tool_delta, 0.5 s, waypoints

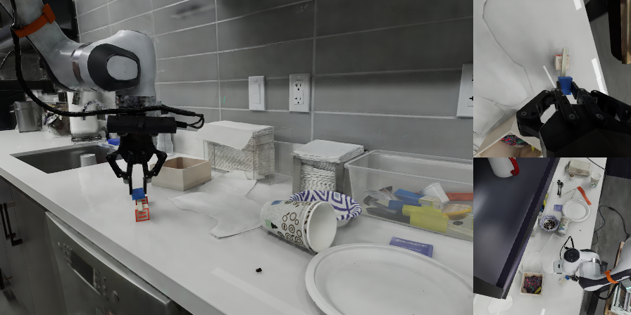R -240 232 709, -7 100 -3, -94 -7 -33, 28. Camera 288, -1 22 97, 100 3 0

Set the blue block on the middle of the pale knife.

R497499508500500500472
